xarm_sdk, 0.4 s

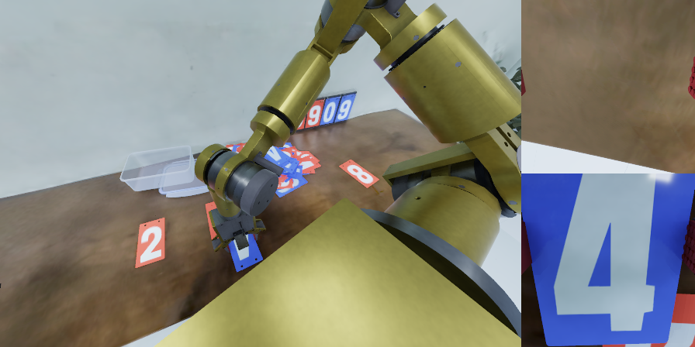R 246 -101 21, 1 -4 -100, 22 98 -4, 77. L 439 437 105, 0 0 -100, -1 -100 0, 83. Base. Head -35 48. Camera 51 -34 557, 54 -38 -75, -59 -81 -1
right.set_servo_cartesian([245.9, -101.3, 21.1, -177.9, 1.3, 167.5])
right.set_gripper_position(790)
left.set_servo_cartesian([438.8, 437.3, 104.9, -179.9, 0.0, -0.3])
left.set_gripper_position(850)
base.move(0.0, 0.0, 0.0)
head.move(-35.0, 47.8)

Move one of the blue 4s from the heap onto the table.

right.set_servo_cartesian([204.7, -60.8, 16.2, -181.4, -0.8, 168.1])
right.set_gripper_position(742)
left.set_servo_cartesian([438.7, 437.4, 105.0, -179.9, 0.0, -0.3])
head.move(-34.8, 47.7)
